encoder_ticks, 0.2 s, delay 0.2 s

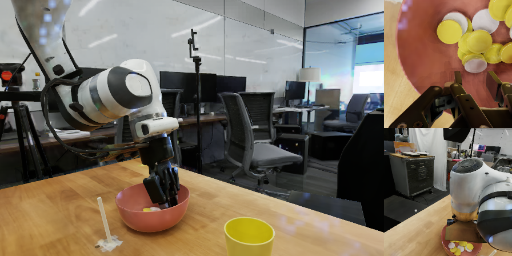R joints 40 36 -27 -122 -8 152 80, 556 69 36, 4 -32 -95, 83 54 -15, 39. Camera 270 -352 296, 63 76 -14, 77 -64 -2
2499,2458,1741,662,1954,3779,2955,39

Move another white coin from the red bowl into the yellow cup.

2471,2475,1767,674,1980,3787,2946,39
